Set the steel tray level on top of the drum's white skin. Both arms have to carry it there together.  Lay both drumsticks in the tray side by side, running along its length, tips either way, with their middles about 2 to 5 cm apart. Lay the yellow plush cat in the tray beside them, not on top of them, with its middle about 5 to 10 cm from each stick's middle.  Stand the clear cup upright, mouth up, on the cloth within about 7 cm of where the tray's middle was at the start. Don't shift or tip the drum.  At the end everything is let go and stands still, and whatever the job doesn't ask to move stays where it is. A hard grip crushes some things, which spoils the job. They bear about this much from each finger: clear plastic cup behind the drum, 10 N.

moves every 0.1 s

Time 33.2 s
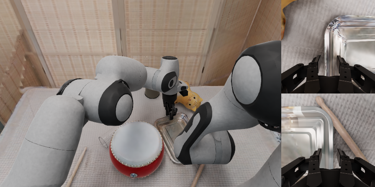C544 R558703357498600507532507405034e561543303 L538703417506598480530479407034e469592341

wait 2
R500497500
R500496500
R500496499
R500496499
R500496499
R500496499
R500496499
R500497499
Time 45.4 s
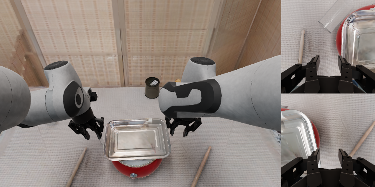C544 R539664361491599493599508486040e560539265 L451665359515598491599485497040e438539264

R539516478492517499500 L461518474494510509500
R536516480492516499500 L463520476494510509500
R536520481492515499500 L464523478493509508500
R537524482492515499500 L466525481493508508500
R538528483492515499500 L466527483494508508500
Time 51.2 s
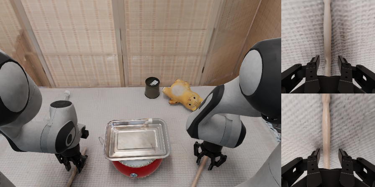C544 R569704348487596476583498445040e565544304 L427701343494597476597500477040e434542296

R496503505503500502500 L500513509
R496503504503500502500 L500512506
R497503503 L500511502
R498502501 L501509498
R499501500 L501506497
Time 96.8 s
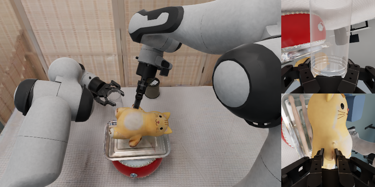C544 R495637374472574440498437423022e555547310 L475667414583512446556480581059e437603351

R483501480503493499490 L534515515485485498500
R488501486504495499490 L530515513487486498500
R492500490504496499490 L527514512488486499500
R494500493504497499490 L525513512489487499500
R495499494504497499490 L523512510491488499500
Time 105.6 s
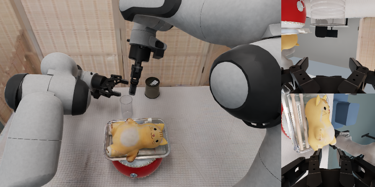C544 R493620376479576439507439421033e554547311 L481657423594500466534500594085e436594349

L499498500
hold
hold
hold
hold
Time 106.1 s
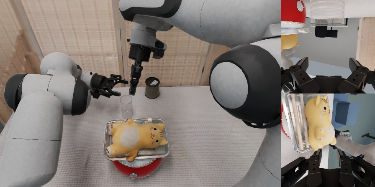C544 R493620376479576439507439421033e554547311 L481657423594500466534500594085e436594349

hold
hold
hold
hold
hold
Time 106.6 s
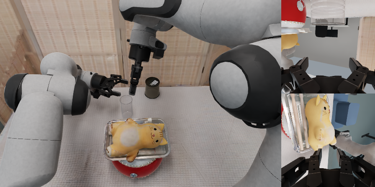C544 R493620376479576439507439421033e554547311 L481657423594500466534500594085e436594349

done
